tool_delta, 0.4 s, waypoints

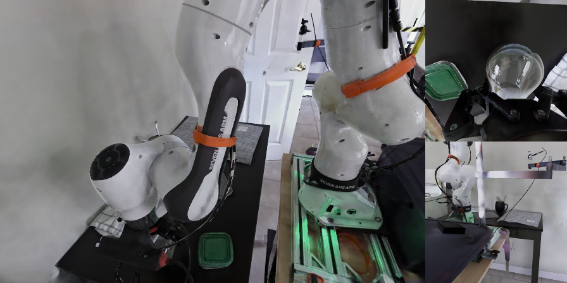R -152 539 319, 6 98 19, -96 1 26, 87. Camera 572, -2 56 83, 100 3 0

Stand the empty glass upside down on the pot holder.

R504502501499502500501
